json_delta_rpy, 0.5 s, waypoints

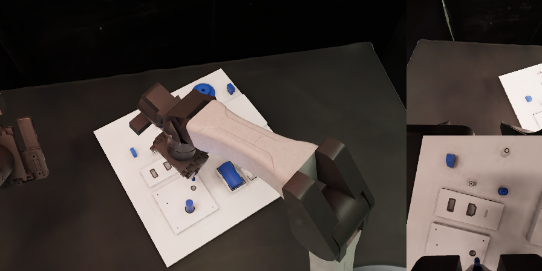R 307 -55 73, 18 11 -98, 55 -84 1, 10. L 340 245 219, 75 0 -66, -1 -100 -1, 72. Camera -4 -3 809, 47 -12 -87, -25 -97 0

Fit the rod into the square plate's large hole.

{"right": {"position": {"x": -10.6, "y": 2.1, "z": -17.5}, "rotation": {"roll": -0.9, "pitch": 2.1, "yaw": 0.7}, "grip": 0.00}, "left": {"position": {"x": -0.2, "y": 0.0, "z": 0.2}}}
